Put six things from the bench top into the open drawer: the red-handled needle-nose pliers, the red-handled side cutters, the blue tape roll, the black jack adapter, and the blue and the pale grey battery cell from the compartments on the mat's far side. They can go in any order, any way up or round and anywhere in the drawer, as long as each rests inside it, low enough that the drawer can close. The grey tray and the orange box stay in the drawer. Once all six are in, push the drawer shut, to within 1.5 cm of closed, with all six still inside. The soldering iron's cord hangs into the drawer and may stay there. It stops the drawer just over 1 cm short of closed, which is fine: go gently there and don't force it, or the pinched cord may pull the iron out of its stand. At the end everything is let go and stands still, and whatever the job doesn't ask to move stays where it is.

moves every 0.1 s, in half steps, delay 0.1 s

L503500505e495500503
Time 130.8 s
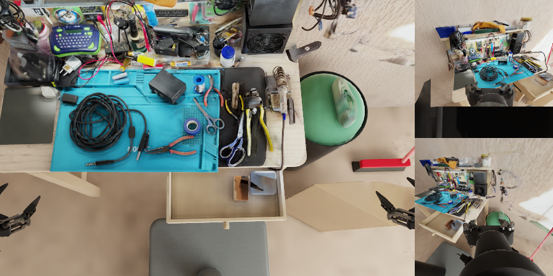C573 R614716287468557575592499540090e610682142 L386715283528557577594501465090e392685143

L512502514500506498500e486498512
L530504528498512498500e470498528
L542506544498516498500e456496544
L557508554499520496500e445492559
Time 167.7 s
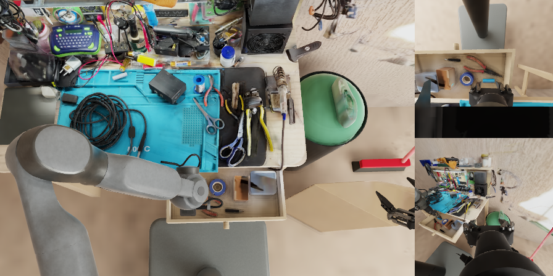C573 R614716287468557575592499540090e610682142 L486783297499598517400499497060e426644288

hold
L500480500
L500460500
L497422506
L495396509e447444462
L486388530e434440453
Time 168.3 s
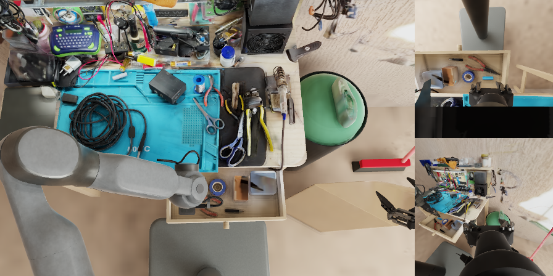C573 R614716287468557575592499540090e610682142 L485773298498599517400499497060e423638285

L476396541
L464404560
L458412569
L453420580
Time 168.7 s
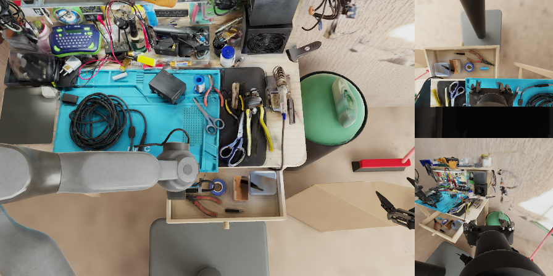C573 R614716287468557575592499540090e610682142 L479754306499599516400499498060e411627275

L450426582
L468454554
L487484522
hold
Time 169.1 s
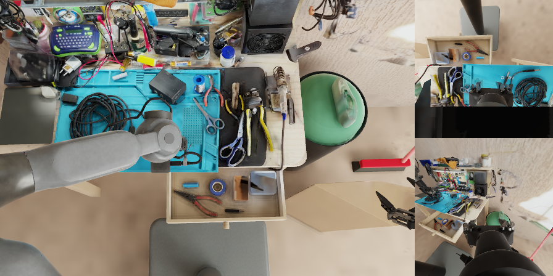C573 R614716287468557575592499540090e610682142 L472742318499598518400500497060e405623269

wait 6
L499500508e500502500
L493502533502496498500e501508506
L486506569505492497500e504516513
L476512602506488497500e507526521
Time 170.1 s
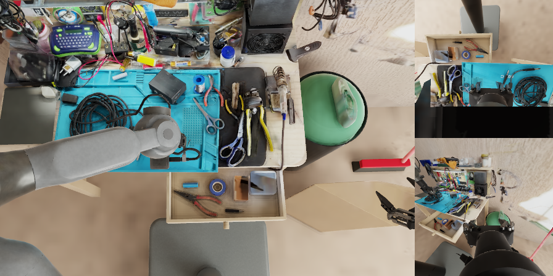C573 R614716287468557575592499540090e610682142 L471742322500598518400500495060e405624269

L462516628508484497500e508536527
L446518644510482499500e510542530
L427520651510480499500e510546530
L411522649510478501500e510548530
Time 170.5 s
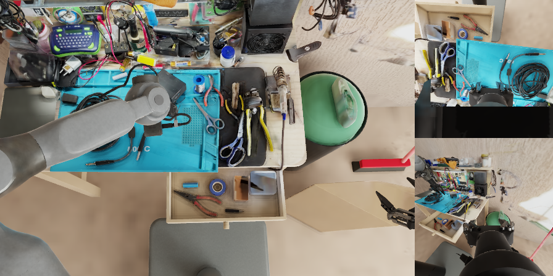C573 R614716287468557575592499540090e610682142 L463745347499597523401502486060e407631274

L396524641510478503500e510552528
L389522628510478503500e511550526
L386520609509480505500e509548521
L390518592509482505500e509544519
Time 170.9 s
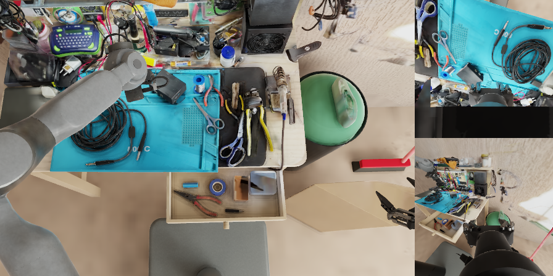C573 R614716287468557575592499540090e610682142 L443750373493595529404502472060e409640280

L408516570505486505500e508538515
L427510548503488505500e507530511
L455504530504492503500e503518506
L484502514e502506502
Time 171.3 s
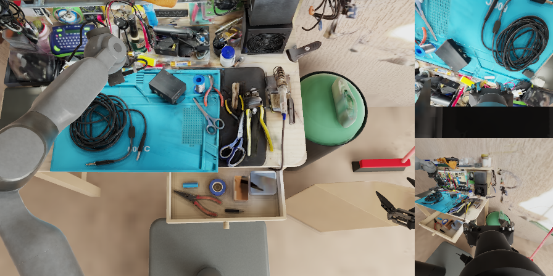C573 R614716287468557575592499540090e610682142 L426752385487594531407500463060e410647282

hold
hold
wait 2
L500526500e501516504
L500574500e507546511
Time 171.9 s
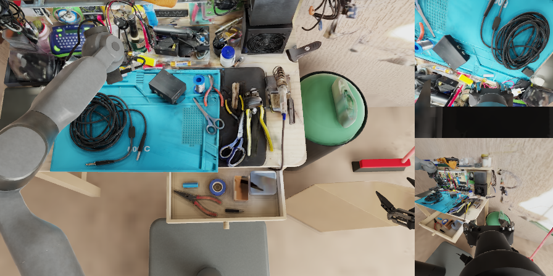C573 R614716287468557575592499540090e610682142 L425753387487594532407500463060e411649283

L501592496e508554513
L501558494e505532507
L498510502
L497496504
